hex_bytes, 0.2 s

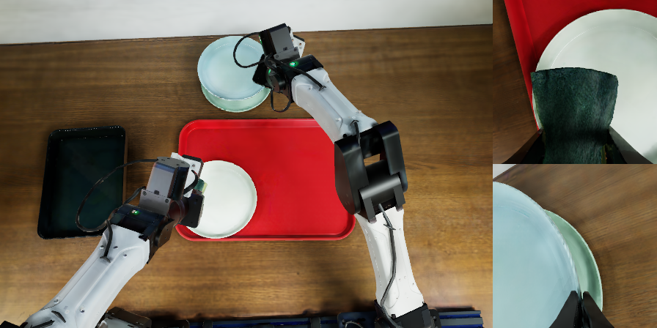R 46 843 563, -12 82 55, 91 31 -26, 4. L -135 820 247, 13 87 47, 97 -1 -25, 36. Camera 916, -1 93 37, 100 2 0

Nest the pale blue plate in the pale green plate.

804800809800800800FFF7F98017FD800800800FFF
